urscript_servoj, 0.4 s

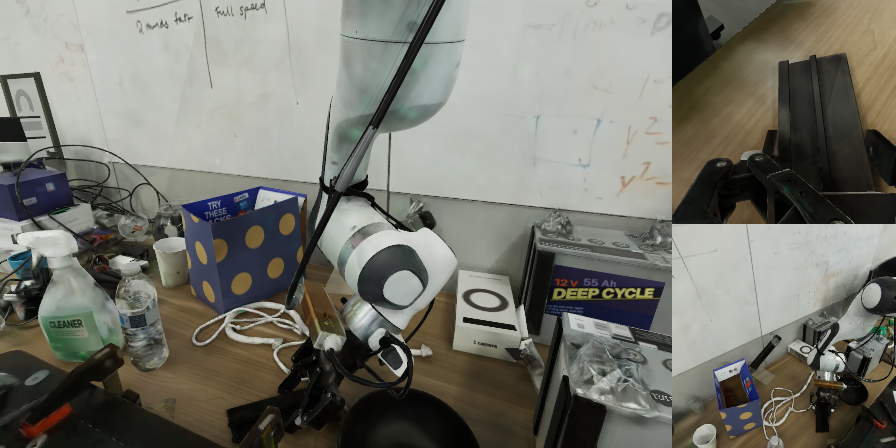R joints -33 54 15 -119 11 133 19, 353 -10 12, -46 54 -70, 76 65 0, 63. Camera 22 -267 468, 84 42 -35, 44 -90 -2
servoj([-0.5689, 0.9435, 0.2600, -2.0721, 0.1960, 2.3179, 0.3300])
rq_move(61)

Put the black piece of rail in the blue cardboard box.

servoj([-0.5695, 0.9364, 0.2611, -2.0802, 0.1979, 2.3189, 0.3301])
rq_move(183)
